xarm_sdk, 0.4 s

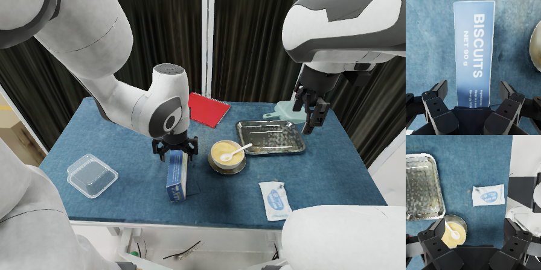R 329 -254 293, -2 0 -100, -100 1 2, 85. L 358 82 84, 0 0 -100, 1 -100 0, 76. Camera -129 4 686, 71 -1 -71, 1 -100 2
right.set_servo_cartesian([329.1, -254.1, 292.9, 178.6, 0.1, -90.8])
right.set_gripper_position(850)
left.set_servo_cartesian([358.4, 81.8, 84.5, -179.7, -0.1, 0.7])
left.set_gripper_position(761)

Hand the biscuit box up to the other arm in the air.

left.set_servo_cartesian([358.4, 81.8, 83.2, -179.8, -0.1, 0.7])
left.set_gripper_position(231)
